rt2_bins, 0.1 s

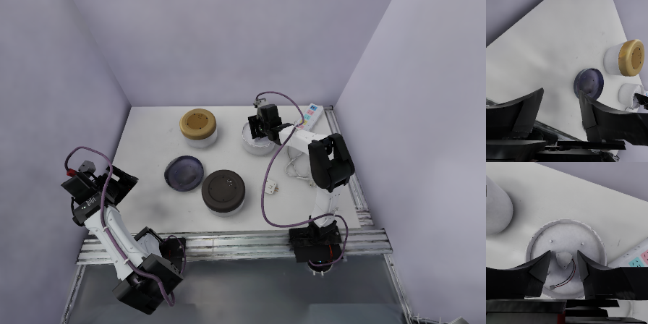R 485 -129 95, 76 23 -60, 29 -96 0, 59. L 206 398 153, 73 16 -66, 54 -72 43, 78. Camera -135 6 857, 51 -5 -86, -8 -100 2

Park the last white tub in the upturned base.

0 128 128 128 128 128 128 98 128 128 128 128 128 128 24
